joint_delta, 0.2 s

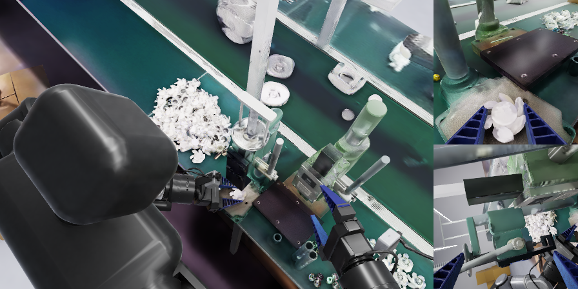R joints 6 -65 -23 -109 -131 62 -61, 365 -244 356, 51 80 -32, -22 -24 -95, 103. L joints -30 35 -82 -91 -72 37 -24, 350 -43 42, 71 -64 -28, -67 -74 0, 43. Camera 46 -258 1062, 32 34 -88, 72 -69 0

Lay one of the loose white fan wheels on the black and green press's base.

R423497588532439515618500 L500500500500500500500497
